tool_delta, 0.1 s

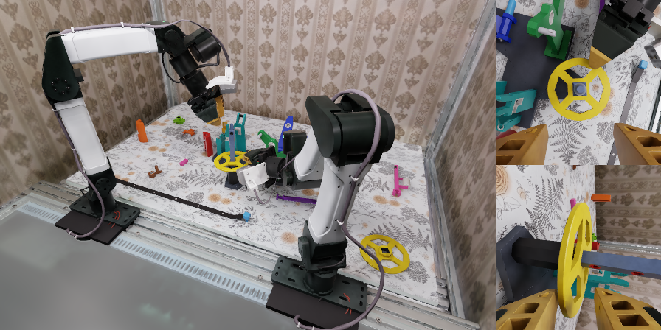R 0 490 700, -72 32 62, -23 -95 22, 27. L -82 359 738, 49 87 -6, -8 -2 -100, 49. Camera 598, 0 58 82, 100 0 0

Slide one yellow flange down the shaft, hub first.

R498493508507500499499 L500500500500500500499
